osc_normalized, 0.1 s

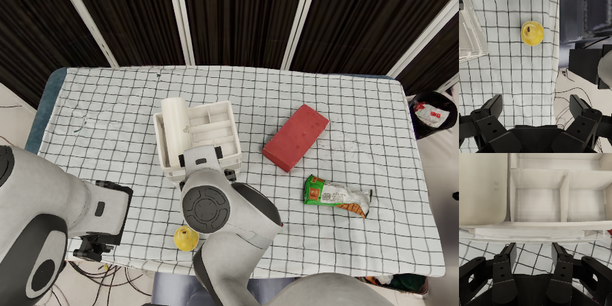R 471 69 184, 40 11 -91, 30 -95 2, 46. L 318 244 290, -4 -1 -100, -100 1 4, 85. Camera 281 -10 861, 36 4 -93, 9 -100 -1

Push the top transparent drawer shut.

[0.014, 0.003, -0.002, 0.000, 0.000, 0.000, -0.08, 0.000, 0.000, 0.000, 0.000, 0.000, 0.000, -1.00]
